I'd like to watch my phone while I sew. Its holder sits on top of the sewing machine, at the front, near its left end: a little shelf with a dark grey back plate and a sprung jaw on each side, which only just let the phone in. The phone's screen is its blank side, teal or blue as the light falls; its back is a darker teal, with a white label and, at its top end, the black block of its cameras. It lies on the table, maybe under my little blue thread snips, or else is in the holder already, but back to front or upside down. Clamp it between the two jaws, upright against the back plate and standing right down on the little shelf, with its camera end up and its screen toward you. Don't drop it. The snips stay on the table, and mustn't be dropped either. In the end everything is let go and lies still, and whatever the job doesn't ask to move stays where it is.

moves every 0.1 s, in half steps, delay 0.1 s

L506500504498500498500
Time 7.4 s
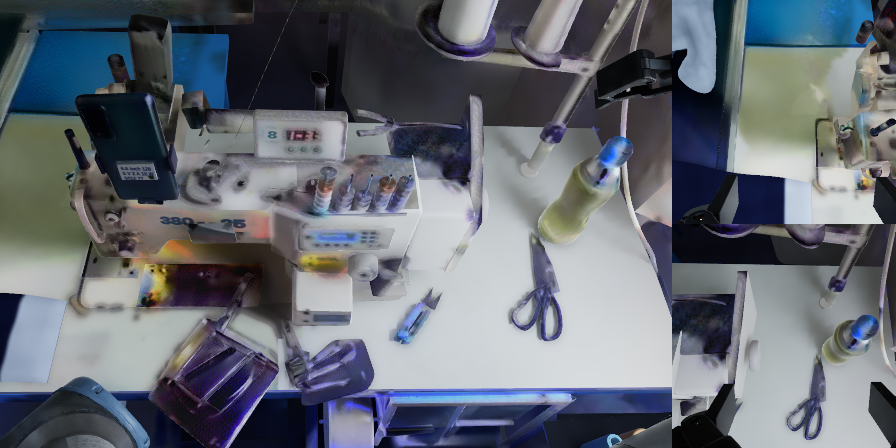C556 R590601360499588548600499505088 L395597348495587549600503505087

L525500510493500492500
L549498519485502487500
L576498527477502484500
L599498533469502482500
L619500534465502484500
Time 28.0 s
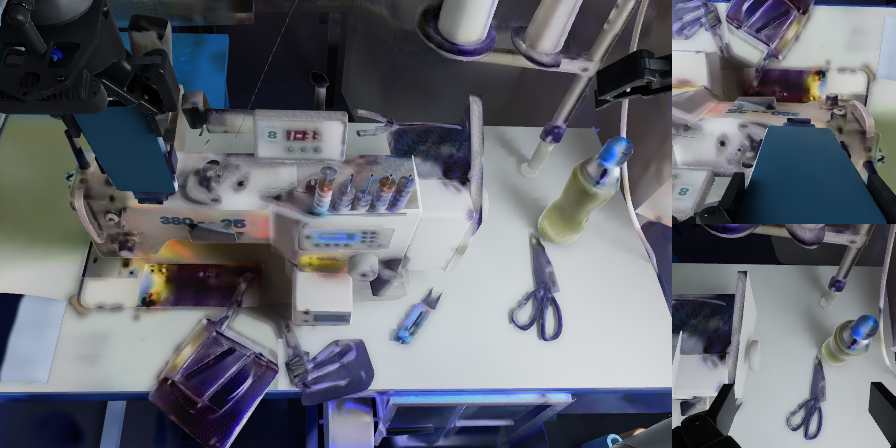C556 R590601360499588548600499505088 L451612351502599512400502495079

L502510498
L502508498
L502508498
L500508498
L500510498
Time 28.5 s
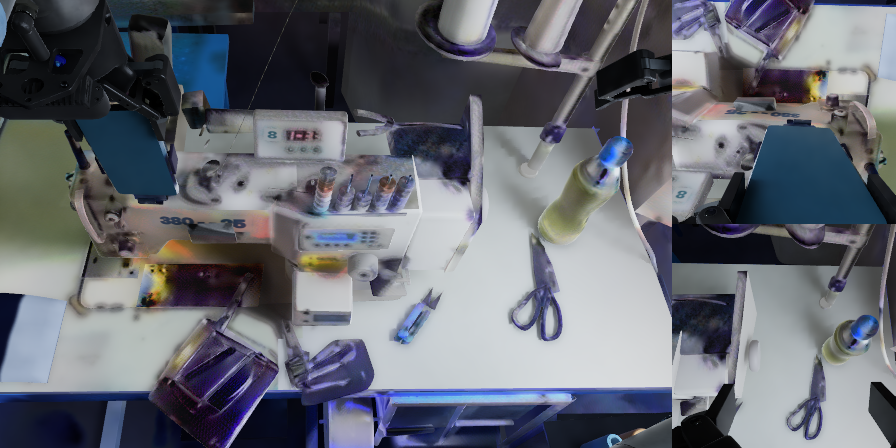C556 R590601360499588548600499505088 L451614351502599512400502495079

L502508498
L502508498
L502508498
L502508498
L500500500
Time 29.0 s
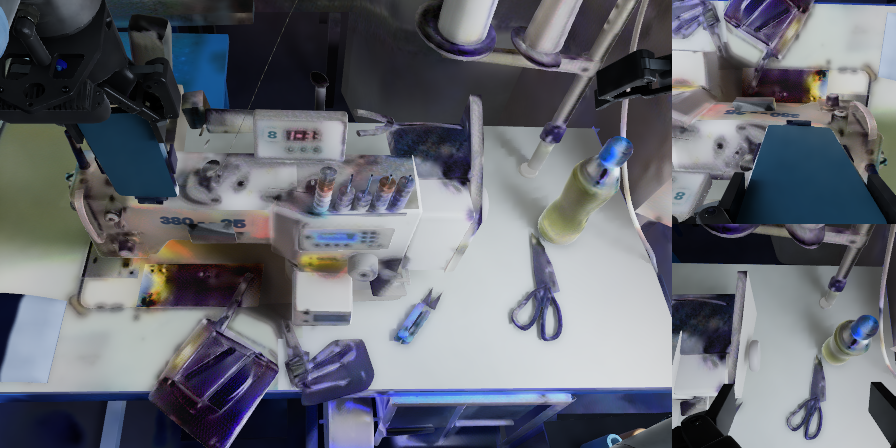C556 R590601360499588548600499505088 L451615351502599512400502495079

hold
hold
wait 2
L500500502
L500500504498500500490
L500500506496500500490
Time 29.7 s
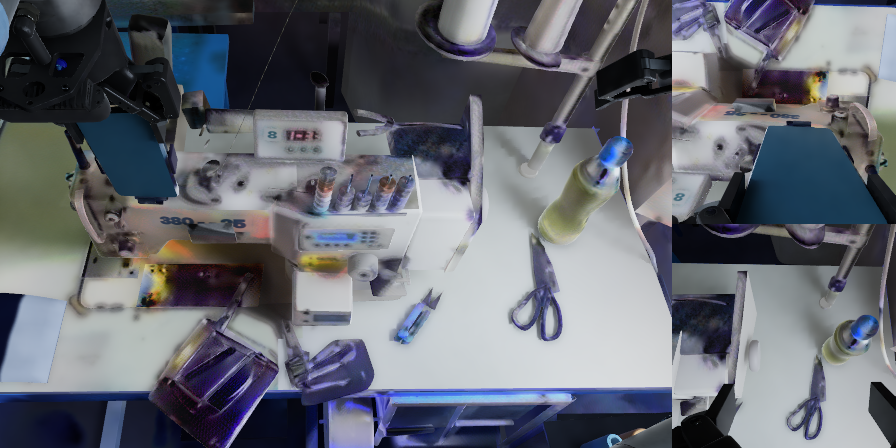C556 R590601360499588548600499505088 L451615351502599511400502495079

L501500508
L500502506496500500490
L500502506496500500490
L500502506494500500490
L500502506494500498490
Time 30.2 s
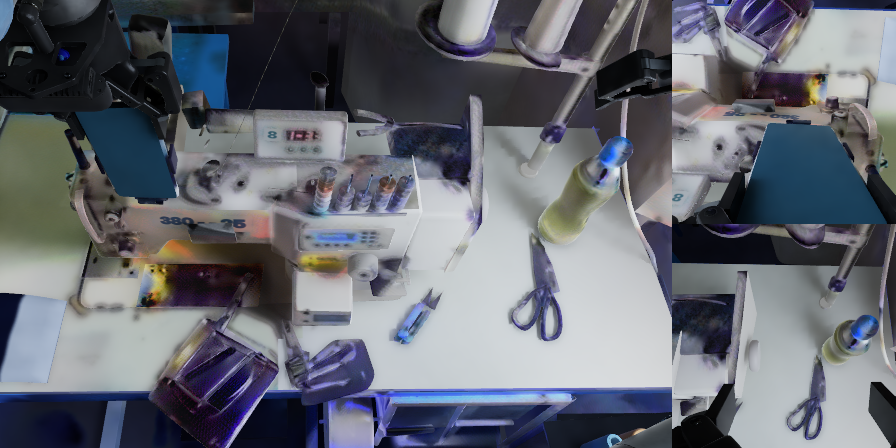C556 R590601360499588548600499505088 L451614353502600508400502495079

L498502506
L500502506496500498490
L500502506494500500490
L500502506494500500490
L500502504
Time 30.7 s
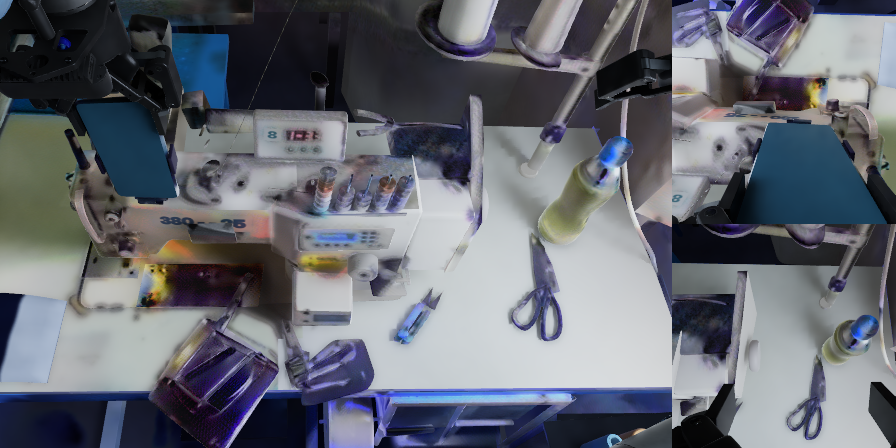C556 R590601360499588548600499505088 L451614354502600504400502495079

hold
hold
hold
hold
L500502502498500500514
L500502502498500500508
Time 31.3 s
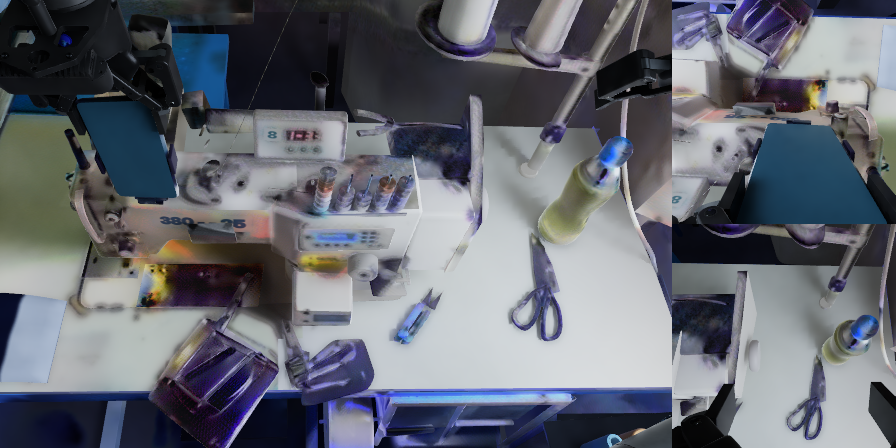C556 R590601360499588548600499505088 L451614354502600503400502495079

L500502502500500500508
L500502502500500500506
hold
hold
hold
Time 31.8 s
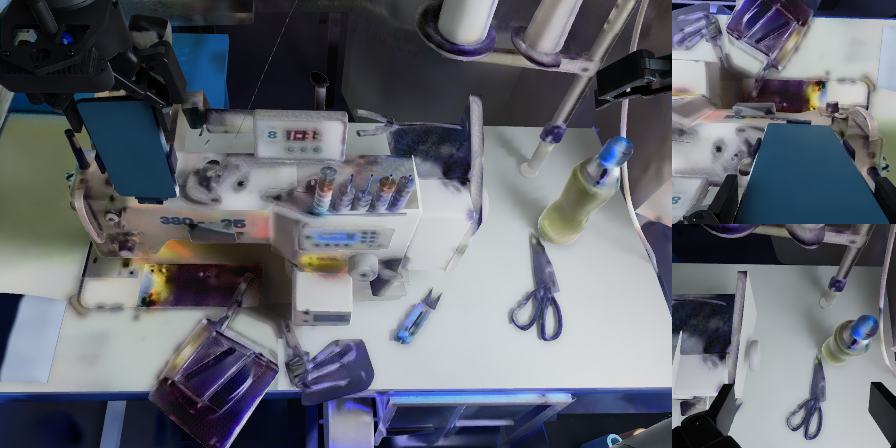C556 R590601360499588548600499505088 L451615354502600502400502495087

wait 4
L498472500
L498444498
L498422498
L498426498
L498426500
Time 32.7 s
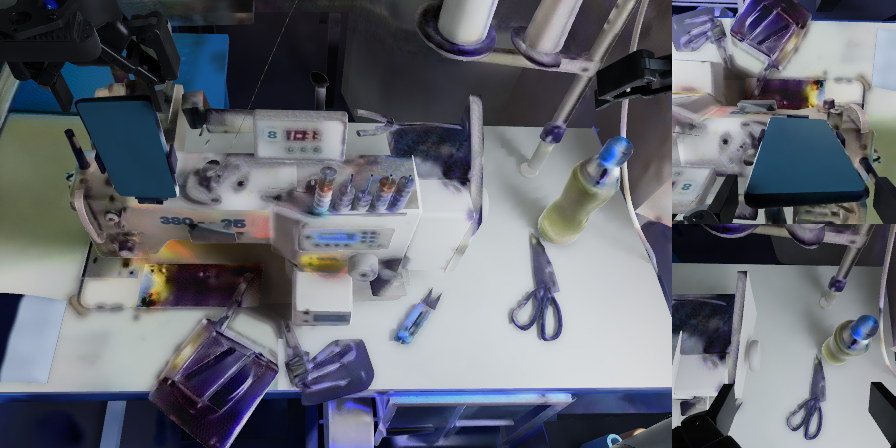C556 R590601360499588548600499505088 L451603354502600502400502495087

L498426498
L498452500
L498480500
hold
hold
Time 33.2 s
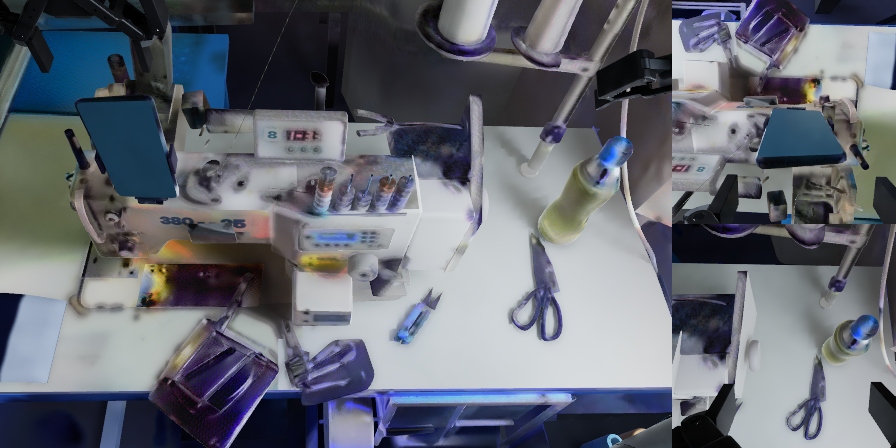C556 R590601360499588548600499505088 L450594354502600502400502495087

hold
hold
hold
hold
hold
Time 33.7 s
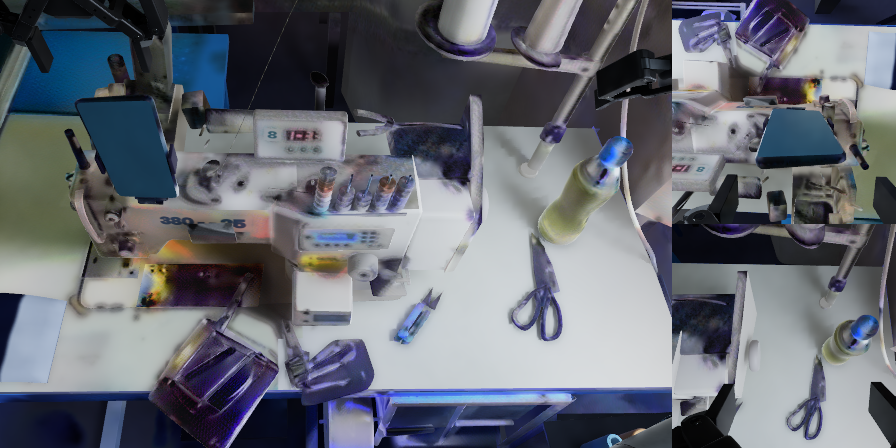C556 R590601360499588548600499505088 L450594354502600502400502495087

hold
hold
hold
hold
hold
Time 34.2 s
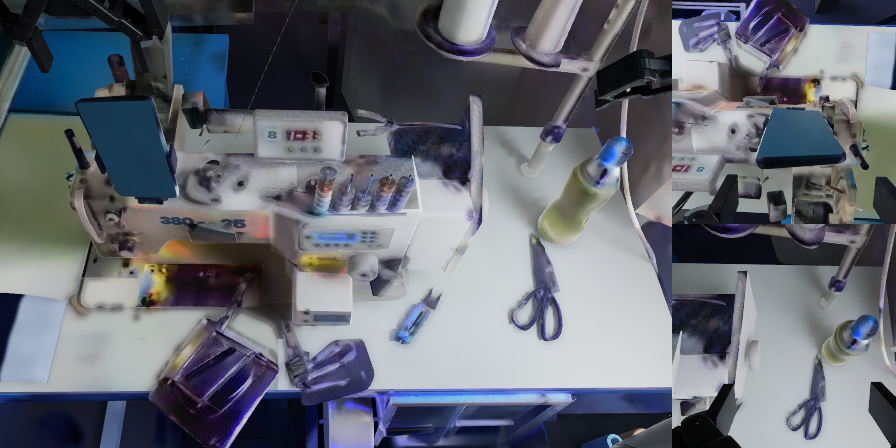C556 R590601360499588548600499505088 L450594354502600502400502495087

done
